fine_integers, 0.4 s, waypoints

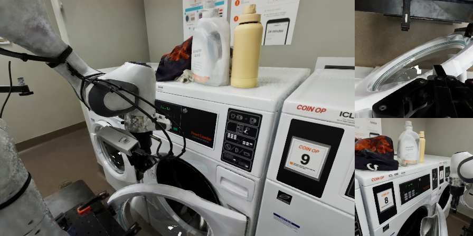R 287 -67 -220, -14 3 -99, -7 100 4, 0. Camera 55 -459 165, 67 62 -40, 66 -75 -5
28663,-6705,-22002,1074,-30045,-589,0

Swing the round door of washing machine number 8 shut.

28629,-8878,-32274,1569,-29492,-1032,0
